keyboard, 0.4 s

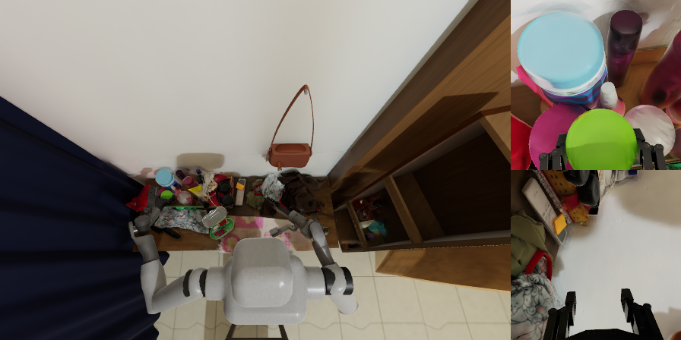R 55 1132 274, -72 34 61, -26 -94 22, 49. L -522 1176 318, 6 67 74, 100 -1 -8, 66. Camera 1323, -2 93 37, 100 2 0

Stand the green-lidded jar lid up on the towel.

L> a1 r60 s10 x11
